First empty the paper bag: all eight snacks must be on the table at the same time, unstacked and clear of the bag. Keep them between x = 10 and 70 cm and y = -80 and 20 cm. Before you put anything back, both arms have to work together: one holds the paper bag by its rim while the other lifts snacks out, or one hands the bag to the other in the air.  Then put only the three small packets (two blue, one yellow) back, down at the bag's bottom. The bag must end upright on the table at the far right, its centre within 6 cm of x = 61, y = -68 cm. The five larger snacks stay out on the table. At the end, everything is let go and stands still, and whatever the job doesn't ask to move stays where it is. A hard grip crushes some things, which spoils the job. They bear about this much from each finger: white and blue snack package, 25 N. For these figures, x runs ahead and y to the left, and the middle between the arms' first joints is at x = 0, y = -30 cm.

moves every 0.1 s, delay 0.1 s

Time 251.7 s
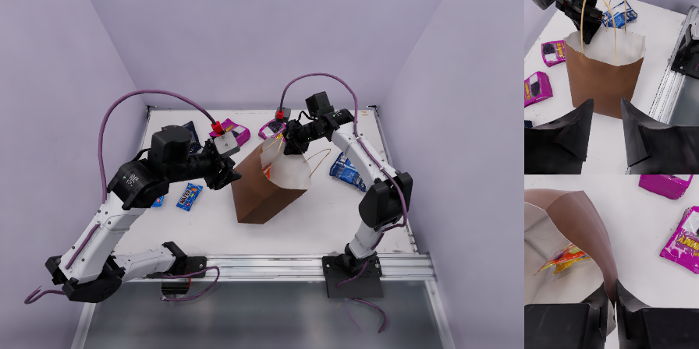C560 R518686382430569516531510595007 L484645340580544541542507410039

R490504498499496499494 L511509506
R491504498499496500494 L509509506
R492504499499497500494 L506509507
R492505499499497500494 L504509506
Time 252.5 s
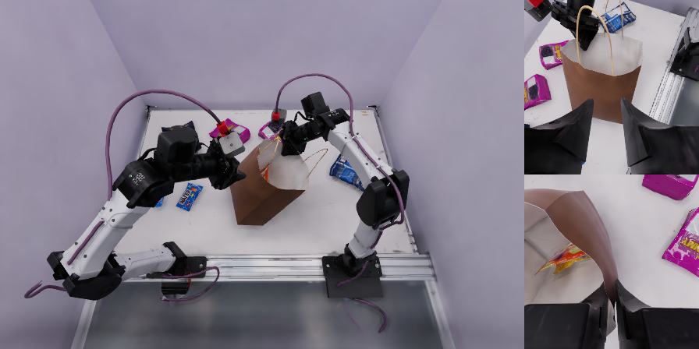C560 R516687381431571513529510595007 L487646340580544540542506409039

R499498500 L501502502
hold
hold
hold
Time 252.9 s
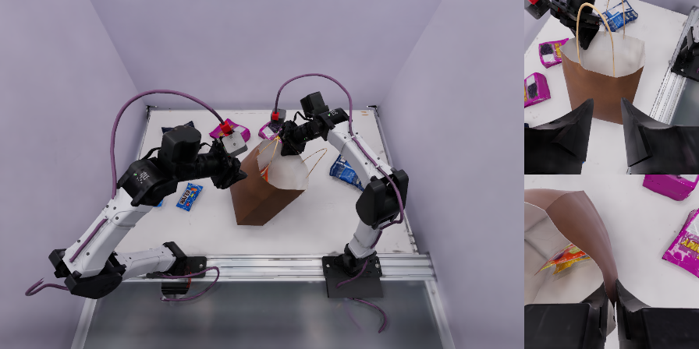C560 R515687381431571513529510595007 L488647341580545541543506410039

hold
R496498501501497496494
R493496504502495492494
R490495506503494488494
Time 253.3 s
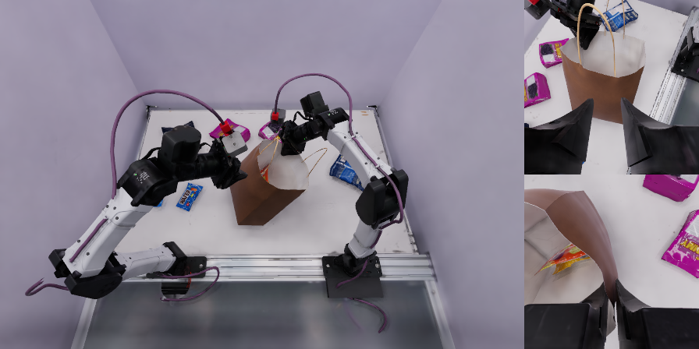C560 R515686382431571513527509596007 L488647341580545541543506410039

R492500506503494484494
R498506503502496483494 L503503502500499499500
R504509501501498484494 L505506505500497498500
R507510500501499486494 L507508507500496498500
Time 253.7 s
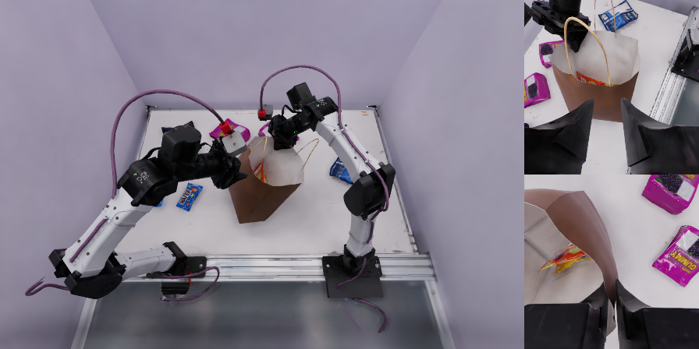C560 R509683384436576511520502598007 L488648342579545541543506410039

R509508500500501489494 L505504506501496498500
R508507502501501491494 L504499507502496497500
R506507503501501492494 L504498507502495497500
R505507503501500492494 L504500507502495497500
